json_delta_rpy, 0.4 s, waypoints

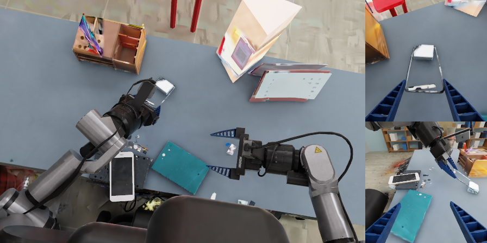R 290 -94 134, 0 95 -31, 100 0 0, 91. L 421 126 77, 62 -27 -74, -39 -92 1, 66. Camera 149 36 1037, 23 -3 -97, 16 -99 7

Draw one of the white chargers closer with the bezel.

{"right": {"position": {"x": -0.2, "y": -0.1, "z": -0.1}, "rotation": {"roll": -0.4, "pitch": -0.1, "yaw": 0.1}, "grip": 0.91}, "left": {"position": {"x": -13.7, "y": 5.4, "z": -0.8}, "rotation": {"roll": 0.2, "pitch": 0.1, "yaw": 0.1}, "grip": 0.49}}
